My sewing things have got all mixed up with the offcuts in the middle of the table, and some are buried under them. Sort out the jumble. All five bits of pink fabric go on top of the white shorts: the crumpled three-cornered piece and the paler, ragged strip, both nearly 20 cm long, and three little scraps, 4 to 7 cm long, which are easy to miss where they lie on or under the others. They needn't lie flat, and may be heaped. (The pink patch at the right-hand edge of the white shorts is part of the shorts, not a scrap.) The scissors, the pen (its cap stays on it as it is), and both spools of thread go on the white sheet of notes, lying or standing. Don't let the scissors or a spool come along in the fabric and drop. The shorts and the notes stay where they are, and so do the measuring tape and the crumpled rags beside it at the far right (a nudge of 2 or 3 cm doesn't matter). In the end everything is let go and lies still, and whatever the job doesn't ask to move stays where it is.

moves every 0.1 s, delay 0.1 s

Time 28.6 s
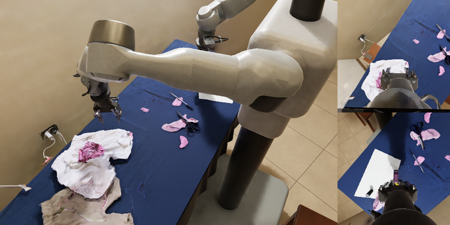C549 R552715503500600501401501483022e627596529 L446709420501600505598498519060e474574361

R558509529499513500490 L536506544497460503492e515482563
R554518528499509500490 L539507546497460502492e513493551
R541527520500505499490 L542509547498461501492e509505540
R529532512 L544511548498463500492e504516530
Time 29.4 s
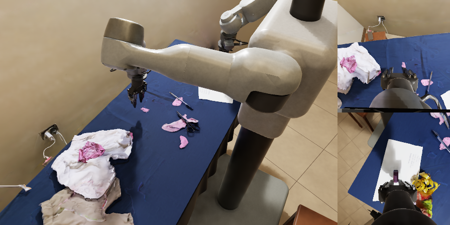C549 R572728513501600500400501494022e645597525 L471716450495600501555502584042e474590375

R501502500500500500516 L510503515e501521502
R501502500500500500516 L503501505
R501501500500500500514 L499499500
R502501500500500500505 L500499499
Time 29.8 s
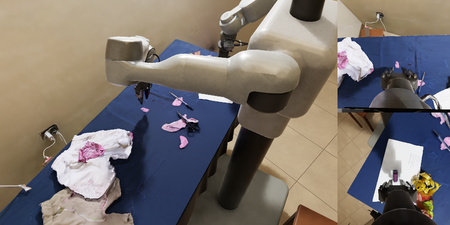C549 R572729513500600500400500494036e644597525 L473716454496600502553500585041e473598375

hold
hold
hold
hold
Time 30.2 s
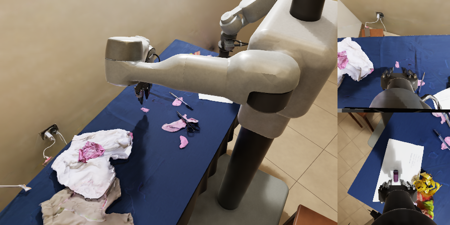C549 R572729513500600500400500494037e645597524 L474716454496600502553501585041e473599374

hold
R500492500
R500484500
R496472501 Le499517491
R495464502 Le499523489
R494465502 L504503501
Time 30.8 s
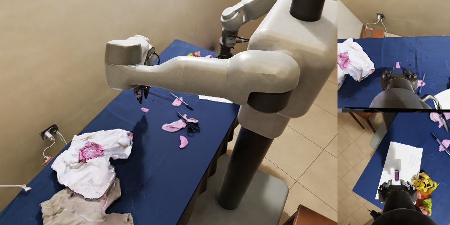C549 R573720513502600500400502493037e649597523 L473716454495600502553501585041e473601373

R495470502
R496483501 Le500514494
R496493502 L497499499e500514493
R498498501
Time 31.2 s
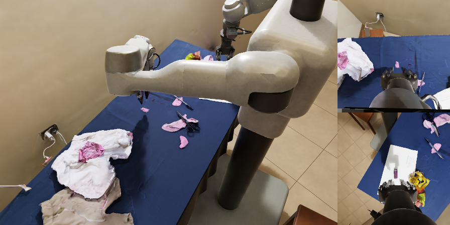C549 R572713513501600500400501493037e654596521 L474716454496600502553500585041e473604371

R499498501
R499498501
R498498501
R498498501
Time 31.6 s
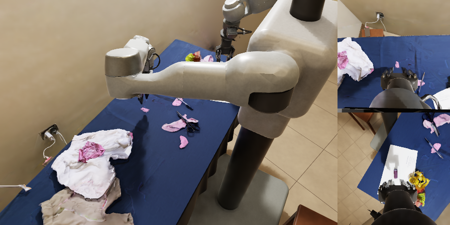C549 R572713513500600500400500494037e654596521 L473716454496600502553501585041e473606371

R499499500
hold
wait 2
L500516500500499500500
L501531501500497500500
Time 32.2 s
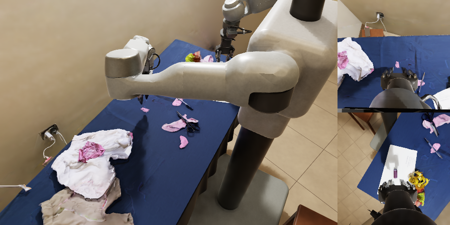C549 R572713513500600500400500494037e654596521 L473718455495600503552500585041e474609371

L503536499e508536501
L502532499e508536498
L502521501
L501513501
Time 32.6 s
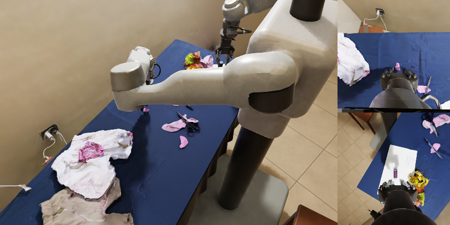C549 R572713513500600500400500494037e654596521 L474730454495600501550501586041e476618371

L500505503
L502502501e502506499
L502501500500500500495e501506498
L502502500500499500495
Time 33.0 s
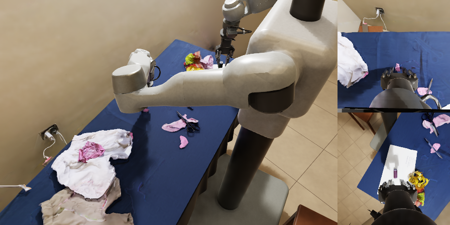C549 R572713513500600500400500494037e654596521 L473731454495600502550501586039e476620371

L502502499500500500492
L502501499500500500492
L501501498499500500492
L500501498499500500492
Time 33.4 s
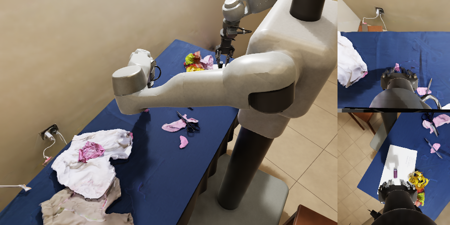C549 R572713513500600500400500494037e654596521 L474731455495600502550500587030e476621371

L500501499500500500492
L500501499500500500492
L500501499500500500492
L500501500500500500492
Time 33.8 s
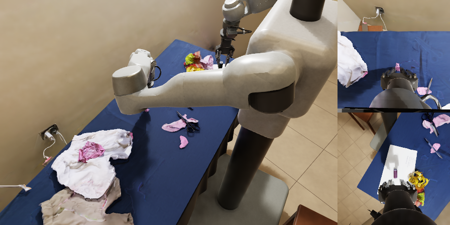C549 R572713513500600500400500494037e654596521 L474731455495600502550501586022e477621371

L500501500500500500495
L500501500500500500495
L500493500500500500506
L500485500
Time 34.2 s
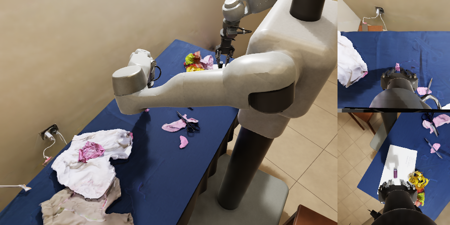C549 R572713513500600500400500494037e654596521 L474731453495600501550502586022e476619370

L500472502
L498462506
L498464507e497494491
L499470507e498498493
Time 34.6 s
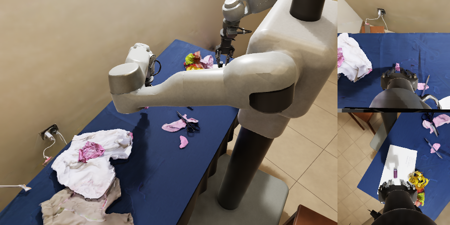C549 R572713513500600500400500494037e654596521 L473721453495600501550502587022e475617368

L503483506
L502492505
L500495504
L499495504
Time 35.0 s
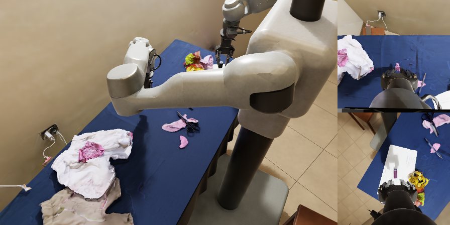C549 R572713513500600500400500494037e654596521 L474718453495600501550501587022e475617367

L499495504
L499495504
L500496504
L500497502
L500498501
hold
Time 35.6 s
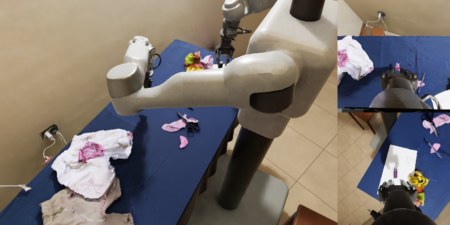C549 R572713513500600500400500494037e654596521 L474717454495600502550501587022e474616367

hold
hold
L492498491500503500500
L484497482500506500500
R491500491500496500500 L469495467500509501500
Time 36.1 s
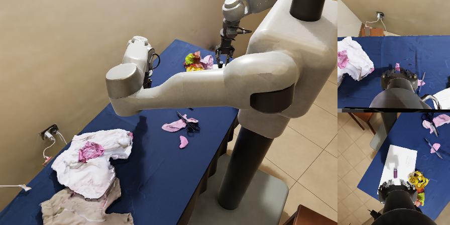C549 R572713513500600500400500494037e652596522 L471716451496600503554500584022e473612364

R482499483500492500500 L463495458499512500500
R470499469500486500500 L457496452499513500500
R462499461500483499500 L452496449499514502500
R457499454499480499494 L444497439497516504500e509405531
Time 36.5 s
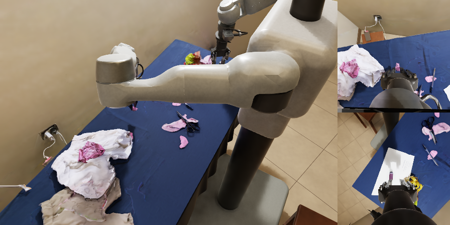C549 R559712501501600500403501475036e637596526 L457714436499600506571496571022e472591361

R455499454499479500494 L439498431496515504500e512434522
R455501454500480500493 L441500434497515503500e507468505
R455502454500480500500 L447503441497513502500
R455505454500480500500 L463512458499507501500
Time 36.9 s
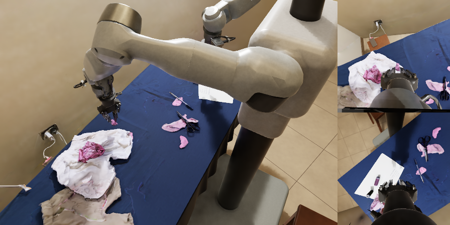C549 R544712487500600500412500453030e614596530 L438714415497600504583500555022e473575365

R455507454500480500500 L473519469
R459510457500482500500 L487521482e499510512
R462511460500483500500 L492517489e501506520
R471511470500489499500e452503484 L495509495
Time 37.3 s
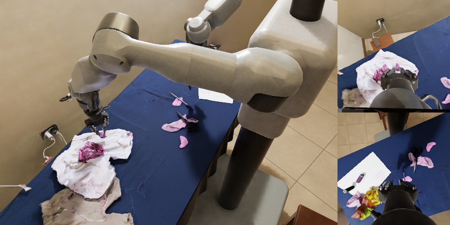C549 R528715471500600501426501433029e590598527 L431721408497600505584500554022e473578365

R478509477500495500500e464502486 L497505495
R489506489 L499502498499500500516e502498511
R497502496 L500502499499500500516e502498511
L498500498499501501513
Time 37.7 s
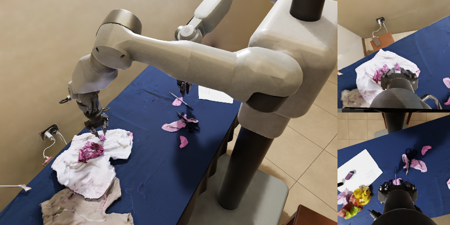C549 R522717465500600501429500430029e579599523 L431722407497600504584500554034e473578368

L498499499
hold
hold
hold
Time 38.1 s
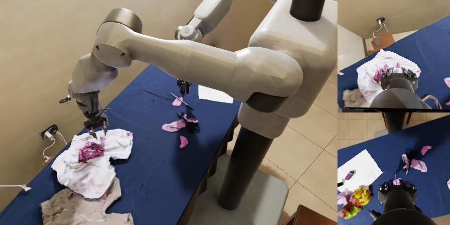C549 R522717465500600501429500430029e579599523 L430722406496600504584501554037e473578369

hold
hold
L500487500
L500475500
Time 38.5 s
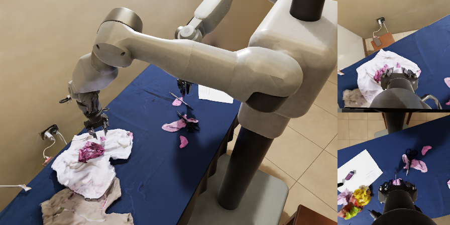C549 R522717465500600501429501430029e579599523 L431720406497600503584501554037e474576369

L498465501
L500464499e510468505
L500478499e508479507
L499493498
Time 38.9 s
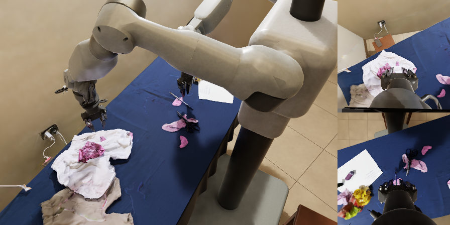C549 R522717465500600501429501430029e579599523 L430707407496600504584501554037e476568369

L502502497
L501502498
L500501498
L500501498
L500501498
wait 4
R500514499500499500500
R501528498
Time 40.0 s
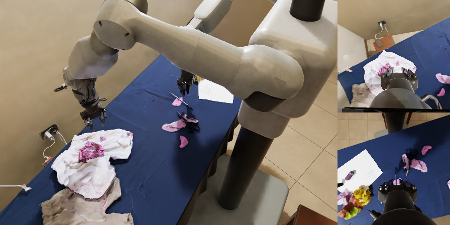C549 R522718465499600500429500430029e578600523 L430708407497600504584501554037e477566369

R504532497
R504528497
R501519498
R501513499
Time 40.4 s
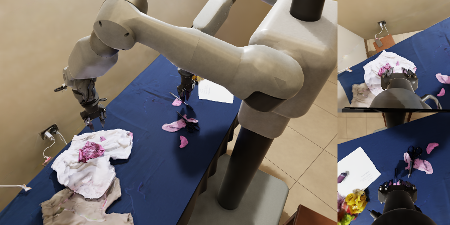C549 R523729465500600500429500429029e577604522 L430708407497600504584501554037e477566369

R500506499
R500502499
R499500499500499500470
R499500500500499500470
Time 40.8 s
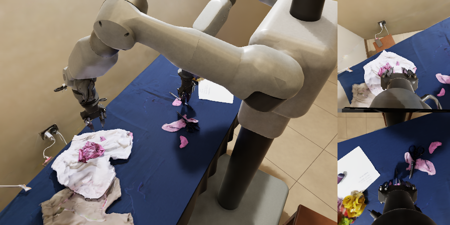C549 R523731465500600500429501429019e576606521 L430708407497600504584501554037e477566369

R499500500500499500481
R499500500500500500494
R499500499500500500494
R500499500500500500494
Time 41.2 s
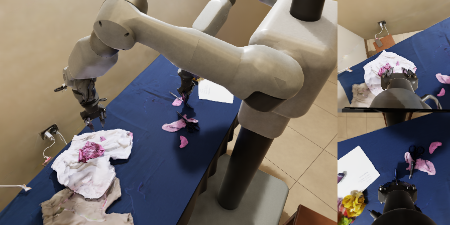C549 R523731465500600501430501429006e576605521 L430708407497600504584501554037e477566369

R500492500
R500484500
R498473500
R498466500
R497468500
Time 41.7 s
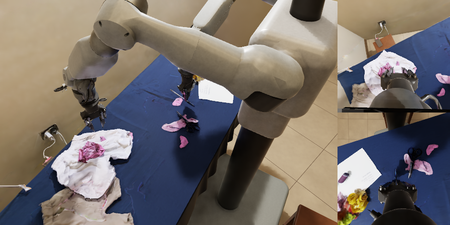C549 R524723464501600500429501429006e577602522 L430708407497600504584501554037e477566369

R497473501
R498485501
R498493501
R500498500
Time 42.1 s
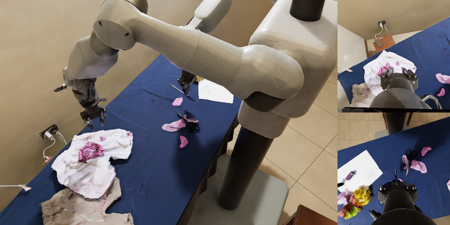C549 R523716465500600500429501429006e579598523 L430708407497600504584501554037e477566369

hold
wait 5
R509500505500505500494
R518500510500510500494
R535500517500518500494 L512501509501505500500
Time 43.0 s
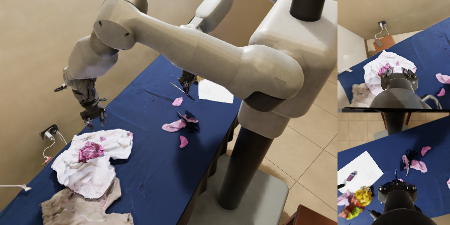C549 R525716466500600501425500434006e584598525 L430708407497600504584501554037e477565370

R546501522500523500494 L524502517502510501500e508489516
R553502525499526499494 L541501531503516501505e510484519
R555502525499527499494 L550500536503520501505
R555501526499527499494 L557501540504522500507
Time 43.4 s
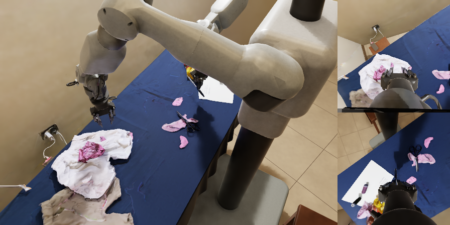C549 R543715475499600501407500464006e604598529 L442709416495600508593502536041e480562375

R556501525499527499494 L558501541504522500505
R555503526500528499494 L558501540504522500506e501500503
R556504525500528499494 L557501540504522500500e497505498
R552514522499526499494 L559502542505522498506
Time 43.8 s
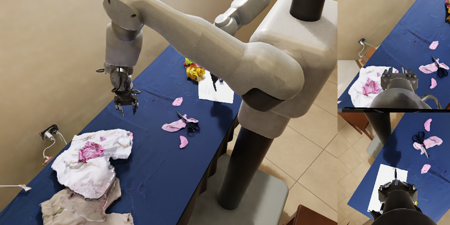C549 R563716485500600501400500500006e630598528 L463710431497599514600502506048e482561380

R548523520499524500494 L560503542504522498505
R536529514500514499494 L559503541504522498506e498514511
R526531509500505498494 L559503540504523499500e495520506
R514525505 L559505540504522498500
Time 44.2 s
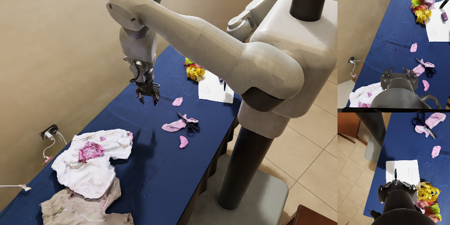C549 R576725491499600501402499521006e645598525 L485711447503598519597502474054e482565385

R509519502 L559506541504522497500
R504510500 L553509537504520497500e500527518
R504505499 L547510534504519498500e496534512
R502502500500500499516 L539510527502510497500
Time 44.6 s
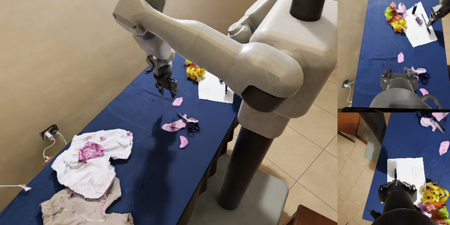C549 R578729491500600501402500521006e644599525 L506715461512597521585502447055e483573392

R502502500500500500516 L529507522501503498500
R502502500500500500513 L514503512e499513504
R502502500 L506500504e497509498
R501493500 L501499502
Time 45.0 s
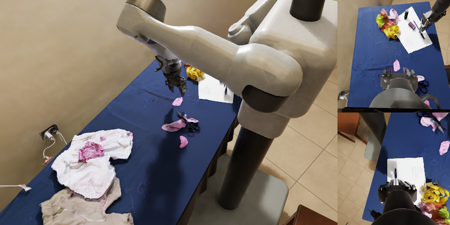C549 R578729491500600500402500521020e645599525 L513717466514597522583501444055e483579395

R501484500 L501499502
R497472500 L502499501
R496465501 L502499501
R494466502 L502500500e496507495
